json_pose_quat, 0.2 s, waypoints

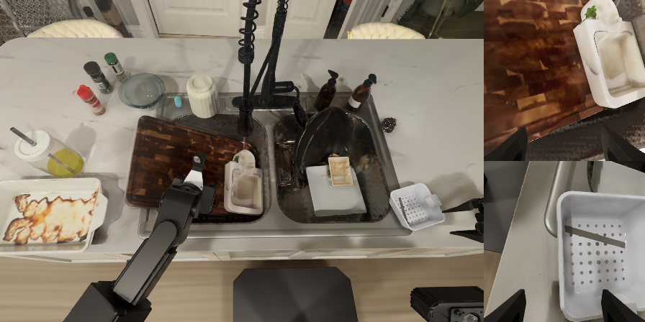R 270 -317 258, 10 55 -83, 94 21 25, 55. L 359 378 300, 49 -8 -87, -26 -96 -6, 56. Camera 132 270 950, 43 -1 -90, -1 -100 1
{"right": {"position": [0.270, -0.317, 0.258], "rotation": [0.130, -0.570, -0.769, -0.261], "gripper": 0.055}, "left": {"position": [0.359, 0.378, 0.300], "rotation": [0.007, 0.957, -0.133, 0.258], "gripper": 0.056}}

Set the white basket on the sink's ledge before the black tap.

{"right": {"position": [0.270, -0.298, 0.239], "rotation": [0.142, -0.559, -0.772, -0.266], "gripper": 0.056}}
